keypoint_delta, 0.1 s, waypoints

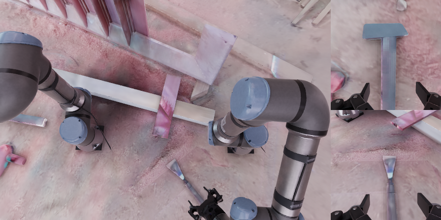R 134 985 -101, -37 79 48, 78 -1 62, 88. L -877 975 291, -2 100 6, 14 -6 99, 87. Camera 1109, -1 96 29, 100 1 0

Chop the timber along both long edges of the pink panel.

R500490501500500499500501499 L500489500500500504499501495
